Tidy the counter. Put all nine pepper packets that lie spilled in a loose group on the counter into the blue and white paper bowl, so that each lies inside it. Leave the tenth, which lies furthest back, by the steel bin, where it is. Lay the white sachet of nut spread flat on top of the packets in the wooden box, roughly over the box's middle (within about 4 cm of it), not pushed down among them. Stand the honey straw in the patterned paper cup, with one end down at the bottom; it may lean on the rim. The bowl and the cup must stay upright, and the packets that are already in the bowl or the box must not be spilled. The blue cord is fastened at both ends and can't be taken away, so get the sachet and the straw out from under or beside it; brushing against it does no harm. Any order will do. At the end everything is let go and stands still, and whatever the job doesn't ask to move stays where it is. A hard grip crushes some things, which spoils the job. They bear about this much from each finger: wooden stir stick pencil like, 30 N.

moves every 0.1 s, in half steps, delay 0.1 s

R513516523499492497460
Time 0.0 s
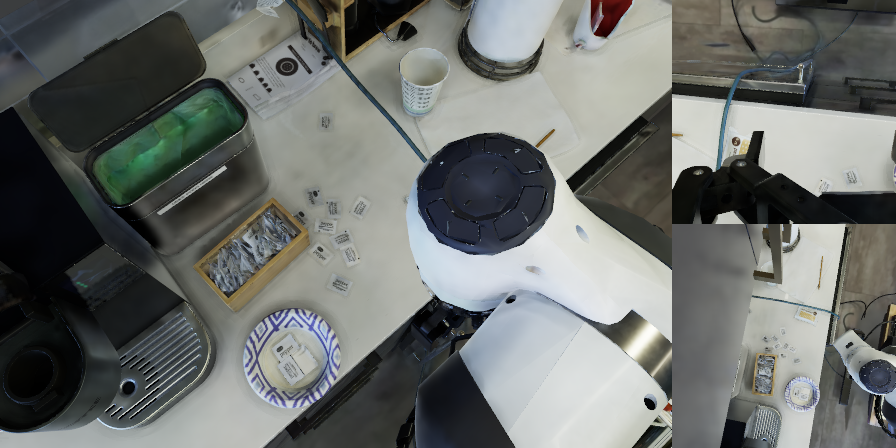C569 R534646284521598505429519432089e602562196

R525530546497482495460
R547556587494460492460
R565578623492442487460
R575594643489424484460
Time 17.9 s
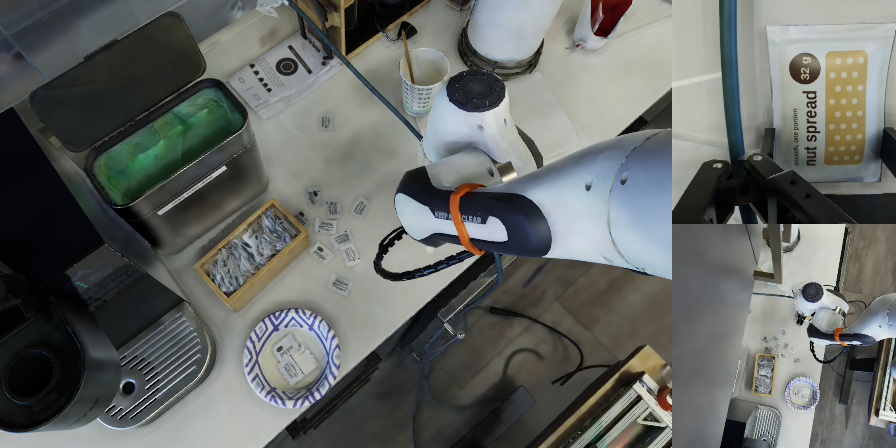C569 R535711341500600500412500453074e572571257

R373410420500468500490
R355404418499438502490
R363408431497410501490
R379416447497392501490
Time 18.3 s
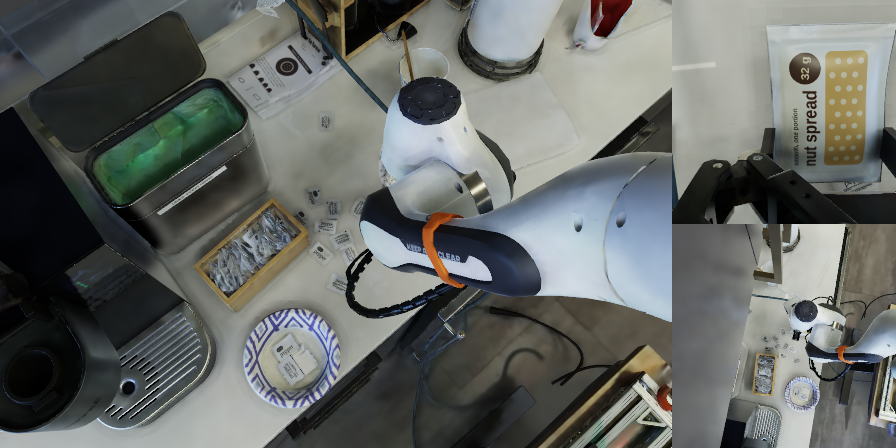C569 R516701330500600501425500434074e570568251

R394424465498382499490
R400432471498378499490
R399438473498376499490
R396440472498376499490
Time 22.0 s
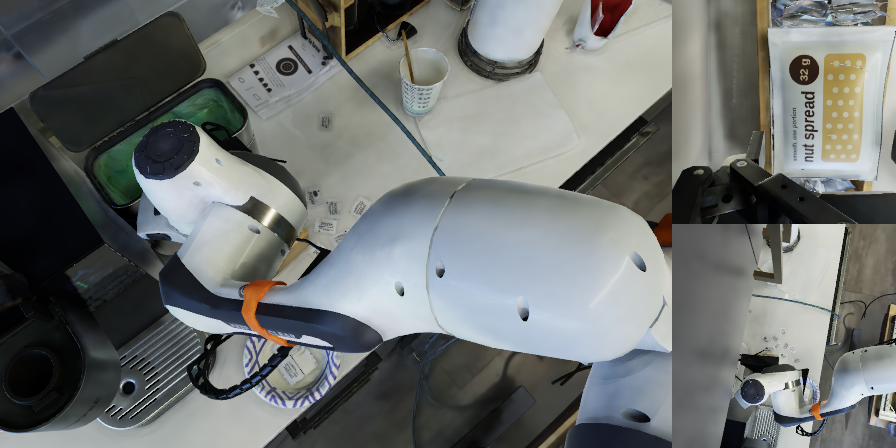C569 R456693314500600500570500428088e552580258

R624484564500480500500
R656502577500470500463
R670516580500466500463
R668522577501464503466
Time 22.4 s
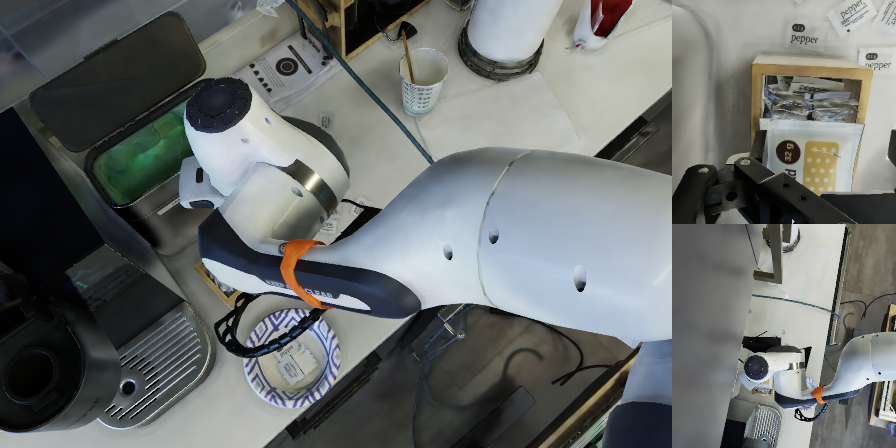C569 R475692326502600498576497435075e559577259

R661524575503464505477
R642534566504470506487
R626546559505478504500
R589562538505484504500
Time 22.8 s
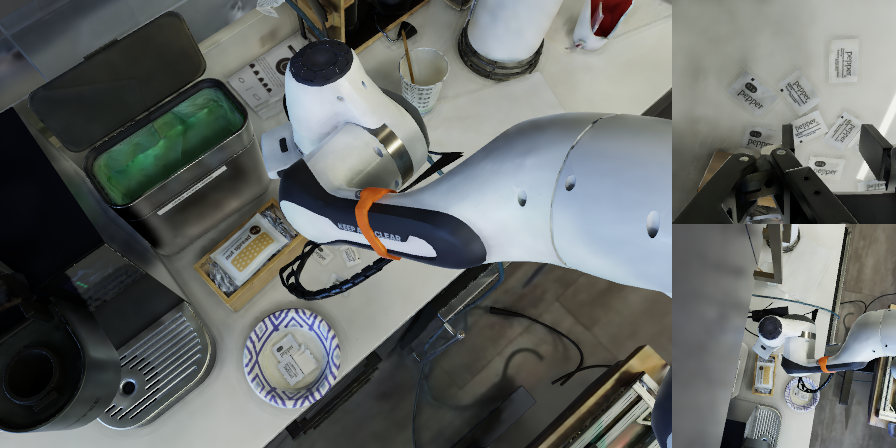C569 R499697339501600497584497446051e567575261

R556574523505488504500
R524570510505492504500
R507564504505492504500
R500548506508492503500
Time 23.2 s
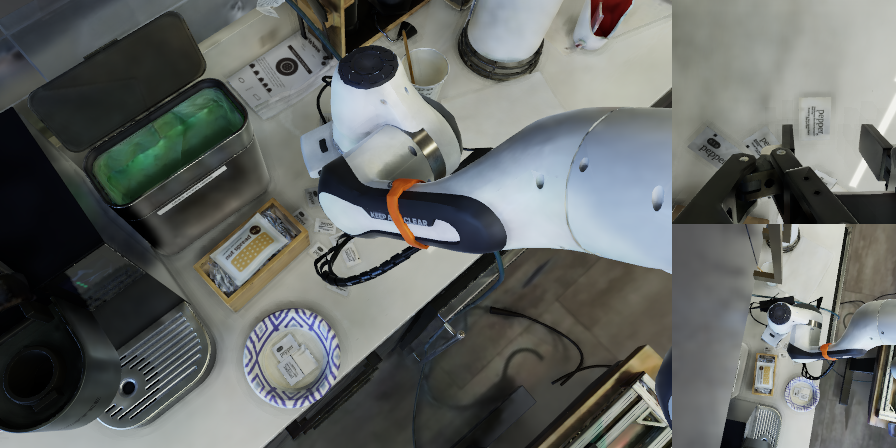C569 R506705340501600496585498447051e569576264

R499534508508492503500
R503524511508494501500
R503518511508494501500
R503516511508494501500
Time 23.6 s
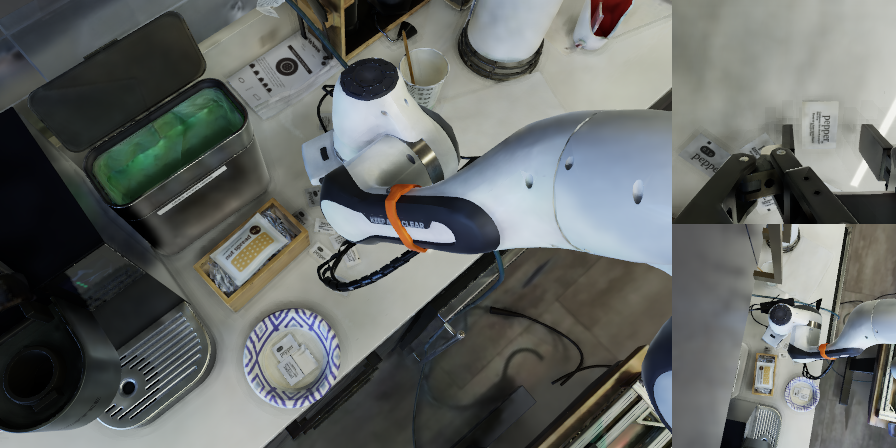C569 R505708340500600496585498448051e568578266

R503516509508494501500
R506516506508494501500
R509516503506494500500
R509514503506494500500
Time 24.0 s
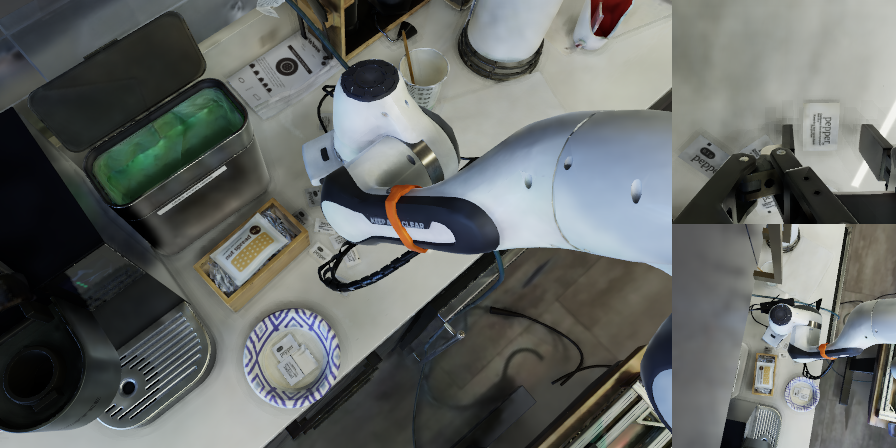C569 R505709340500600496585498448051e568578266

R507512504508494501500
R506510506508494501500
R506510508508494501500
R506508508508494501500
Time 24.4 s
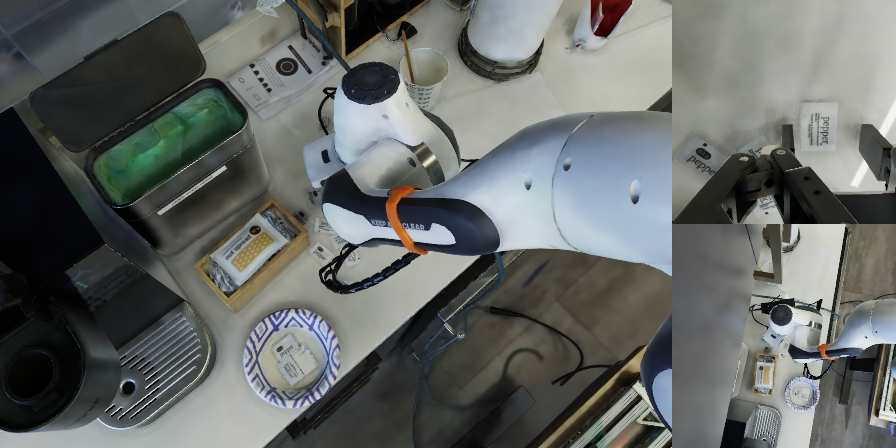C569 R505710340500600496585498448051e568578266

R506508508508494501500
R507508504506494500500
R504504501504496499500
hold
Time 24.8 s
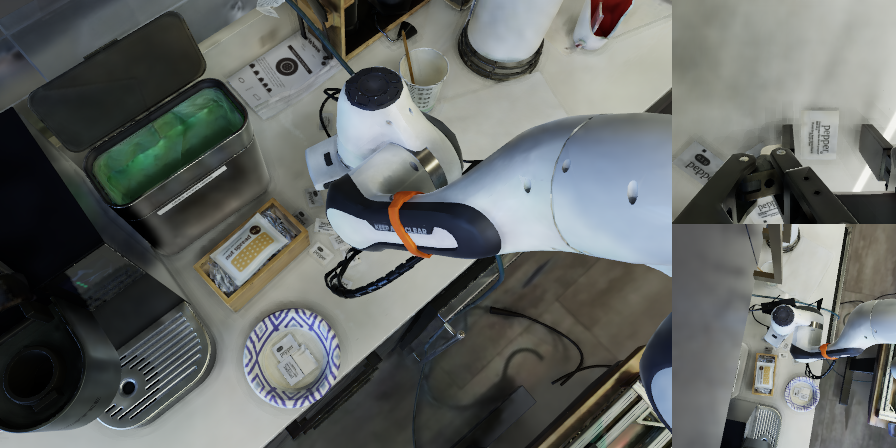C569 R506711341499600499586500450051e568578266

hold
hold
R503496499
R503496499
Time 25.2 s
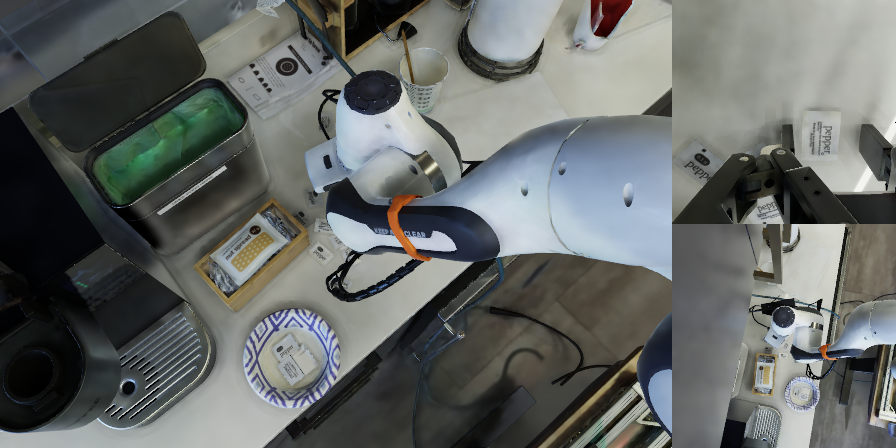C569 R506711341499600500587500450051e568578266

R503496499
hold
hold
hold
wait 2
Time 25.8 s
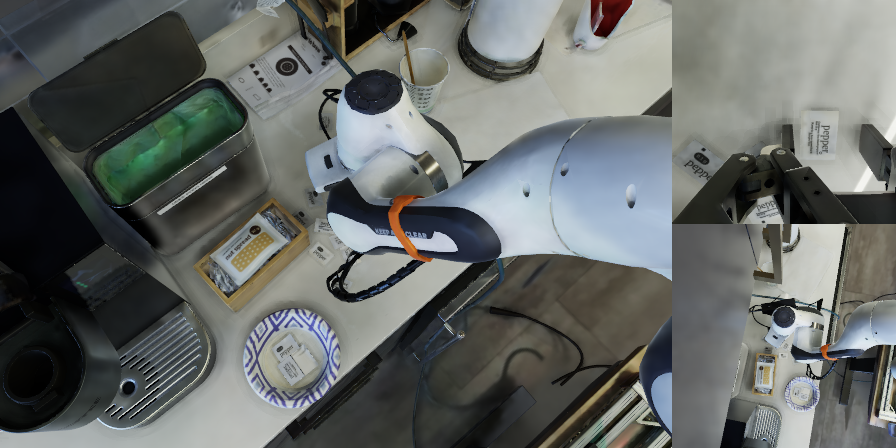C569 R506711341499600500587501450051e568577265

hold
R500500500498500499460
R500500500498500499460
R500500500498500499460
R500500500498500499462
